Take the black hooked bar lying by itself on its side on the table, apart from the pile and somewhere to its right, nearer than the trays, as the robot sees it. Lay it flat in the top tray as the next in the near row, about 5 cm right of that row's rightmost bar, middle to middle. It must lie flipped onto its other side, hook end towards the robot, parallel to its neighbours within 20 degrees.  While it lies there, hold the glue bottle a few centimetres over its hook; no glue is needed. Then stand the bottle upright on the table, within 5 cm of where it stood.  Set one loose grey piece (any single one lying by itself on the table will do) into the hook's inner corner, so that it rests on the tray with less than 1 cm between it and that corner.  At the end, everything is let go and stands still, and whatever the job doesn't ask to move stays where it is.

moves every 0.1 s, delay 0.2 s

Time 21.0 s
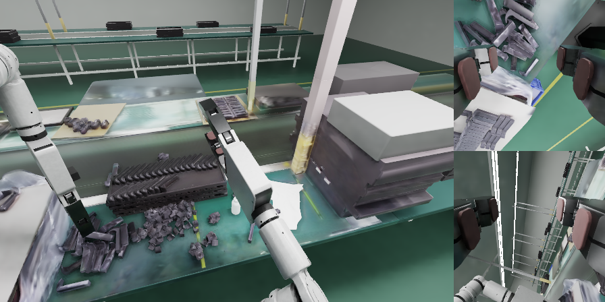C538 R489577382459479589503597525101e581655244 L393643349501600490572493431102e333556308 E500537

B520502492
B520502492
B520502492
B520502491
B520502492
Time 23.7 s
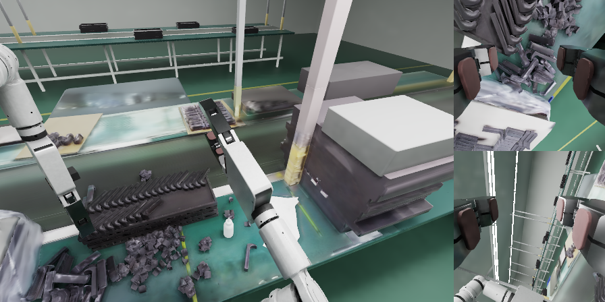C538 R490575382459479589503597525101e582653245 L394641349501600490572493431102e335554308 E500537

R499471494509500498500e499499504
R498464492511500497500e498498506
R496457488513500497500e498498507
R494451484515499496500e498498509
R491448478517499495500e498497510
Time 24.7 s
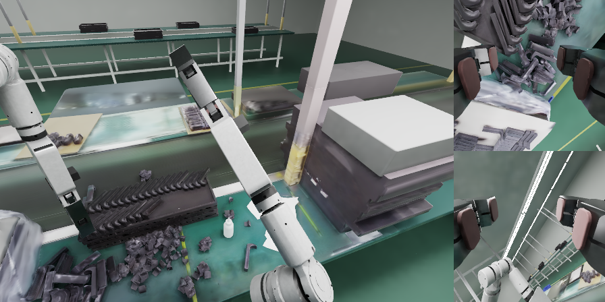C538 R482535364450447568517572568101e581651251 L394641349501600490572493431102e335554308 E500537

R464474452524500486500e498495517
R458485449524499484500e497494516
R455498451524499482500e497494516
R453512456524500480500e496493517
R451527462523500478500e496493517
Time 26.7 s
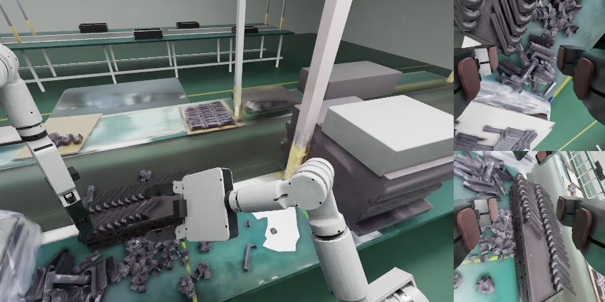C538 R453636350425558531489443581101e574636284 L394641349501600490572493431102e335554308 E500537

R570541515494508480500e498490511
R569534509493508482500e498491510
R565526503493508484500e498491509
R561520498492508485500e498491509
R556516494492508487500e498491508
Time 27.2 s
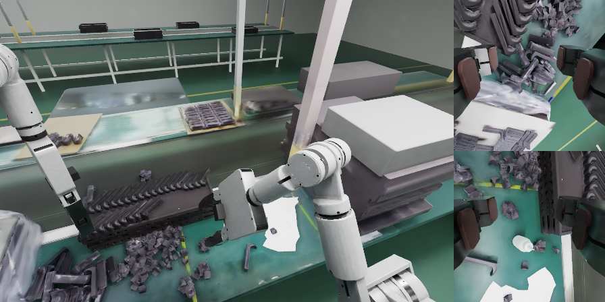C538 R490660358458585531482459589101e573631290 L394641349501600490572493431102e335554308 E500537

R549511491493507489500e499493506
R543508489493506491500e499494506
R535504489494506492500e499494505
R529503490495505494500e498495504
R522501491496503496500e499496503
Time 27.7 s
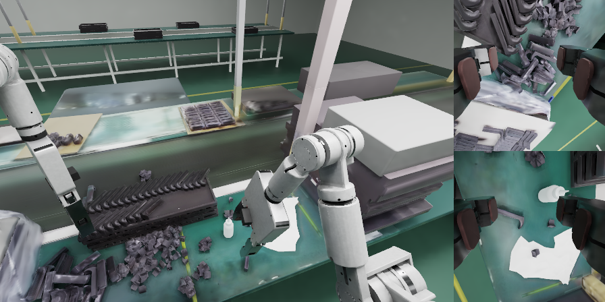C538 R518668353481596522487476596101e572627294 L394641349501600490572493431102e335554308 E500537

R515500493497503497500e499496503
R508500497498502498500e499497502
R503500499e499498501
hold
hold
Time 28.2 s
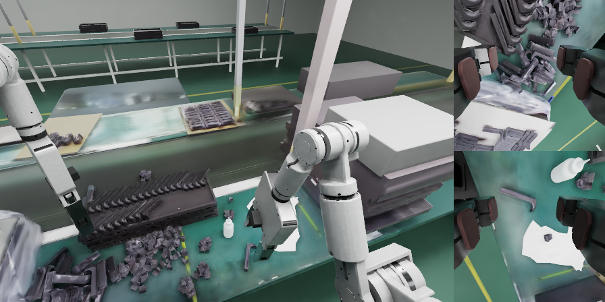C538 R526668349488598517491482598101e572626295 L394641349501600490572493431102e335554308 E500537

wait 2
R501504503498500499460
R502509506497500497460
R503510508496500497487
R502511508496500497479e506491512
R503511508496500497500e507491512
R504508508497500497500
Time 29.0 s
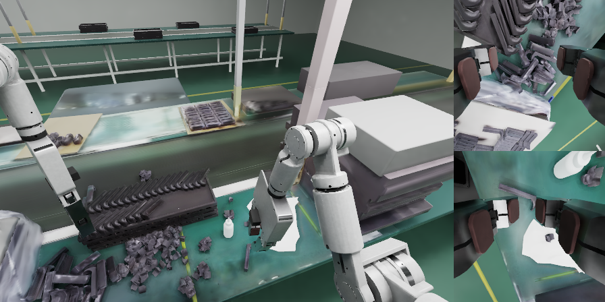C538 R527672351492599511491488599040e571623297 L394641349501600490572493431102e335554308 E500537

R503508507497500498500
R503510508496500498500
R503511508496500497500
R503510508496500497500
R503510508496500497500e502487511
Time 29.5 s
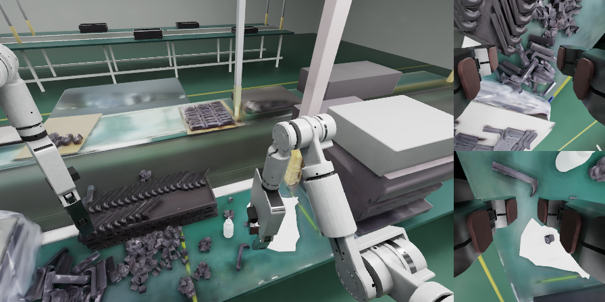C538 R529678355496600504490495599041e573619302 L394641349501600490572493431102e335554308 E500537

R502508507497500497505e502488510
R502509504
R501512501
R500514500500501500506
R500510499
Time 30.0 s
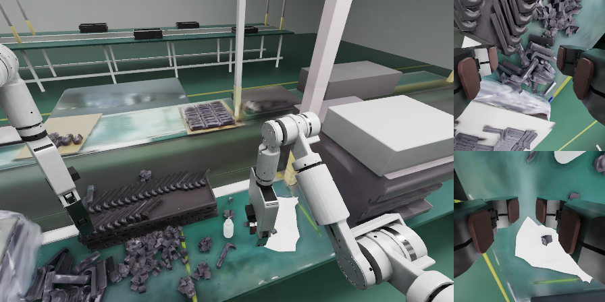C538 R529682359500600500490500599040e573615305 L394641349501600490572493431102e335554308 E500537

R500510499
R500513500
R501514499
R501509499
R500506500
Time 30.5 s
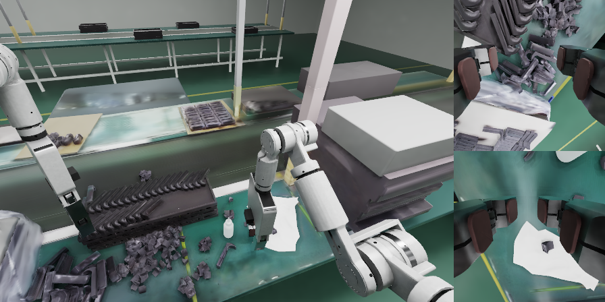C538 R529689359500600500490500600041e573618303 L394641349501600490572493431102e335554308 E500537

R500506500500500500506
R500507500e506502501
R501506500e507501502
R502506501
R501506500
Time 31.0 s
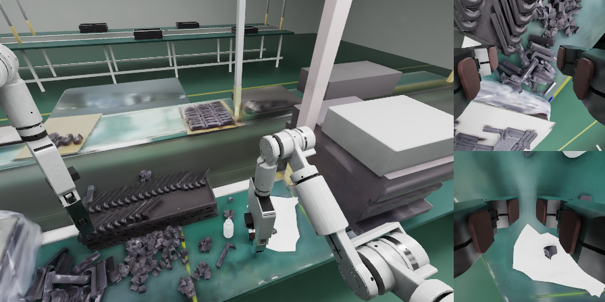C538 R529693358500600500490500600039e574620302 L394641349501600490572493431102e335554308 E500537

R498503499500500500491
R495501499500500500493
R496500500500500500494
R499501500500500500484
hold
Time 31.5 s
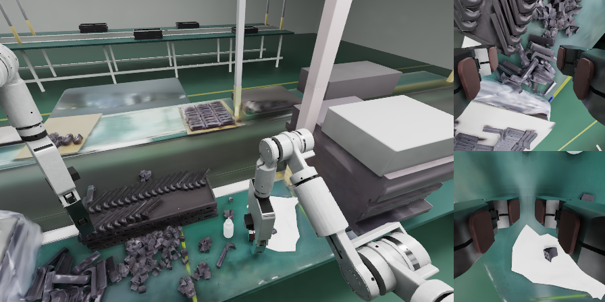C538 R529695359500600500491500600027e575620302 L394641349501600490572493431102e335554308 E500537

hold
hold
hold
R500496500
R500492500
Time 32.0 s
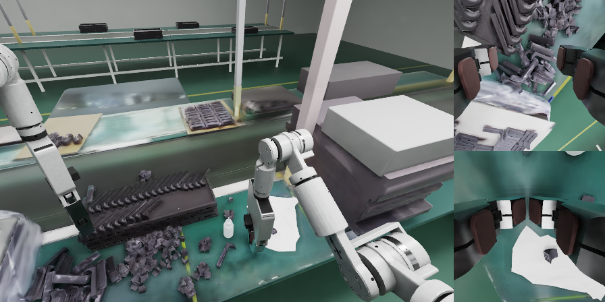C538 R529695359500600500491500600017e575620302 L394641349501600490572493431102e335554308 E500537

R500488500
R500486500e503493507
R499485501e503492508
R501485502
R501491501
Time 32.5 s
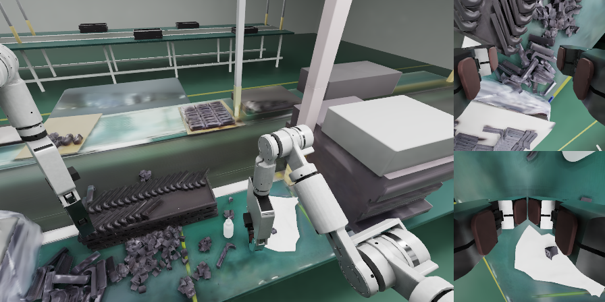C538 R528691358500600499490501600017e575619303 L394641349501600490572493431102e335554308 E500537

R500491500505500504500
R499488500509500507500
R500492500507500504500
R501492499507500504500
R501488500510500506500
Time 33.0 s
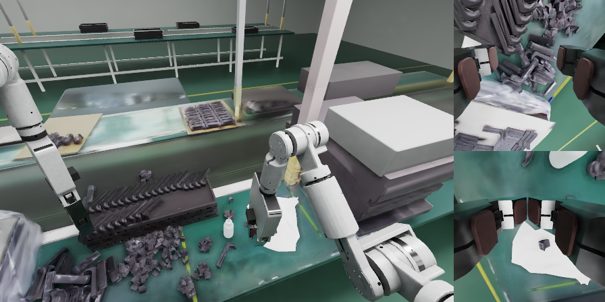C538 R528684359495600508491491599017e578622302 L394641349501600490572493431102e335554308 E500537

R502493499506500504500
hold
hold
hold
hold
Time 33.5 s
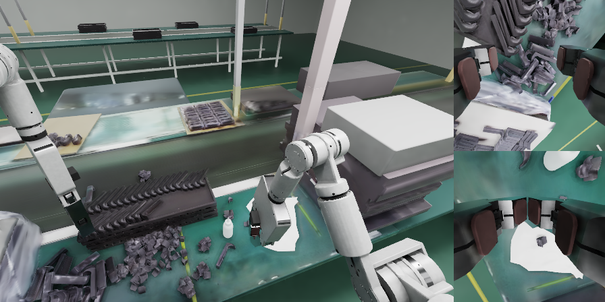C538 R528681359490598518491482598017e582628298 L394641349501600490572493431102e335554308 E500537

R495497497501494499500
R491495494501489499500
R491496495501490499500
R491496495501489498500
R490495493501487498500
R491495494501490499500
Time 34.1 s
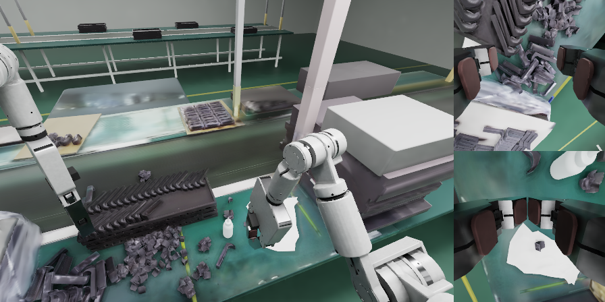C538 R526681356489598517478481596017e582628298 L394641349501600490572493431102e335554308 E500537

R491495494501490498500
R490495493501487498500
R491495494501489499500
R491495494501490498500
R490495494501488498500
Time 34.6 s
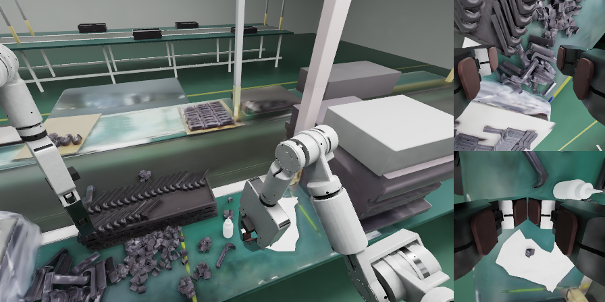C538 R521678353488598516457481588017e581625300 L394641349501600490572493431102e335554308 E500537

R491495495501489498500
R490498498501489498540
R487500500501488498540
R489501501501489499540
R490501501500490499540
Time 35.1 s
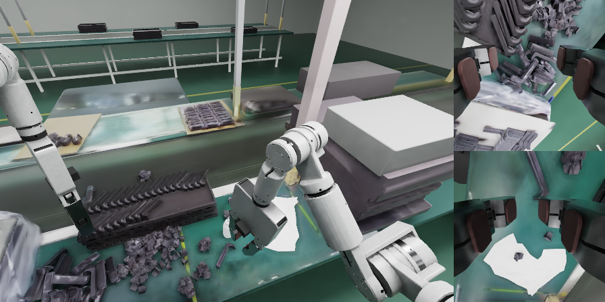C538 R516677351489598515439481577050e579623302 L394641349501600490572493431102e335554308 E500537

R491501501500491498529
R491500501501492498511
R492500501501492499500
R493501501501493499500
R494501501500494499500
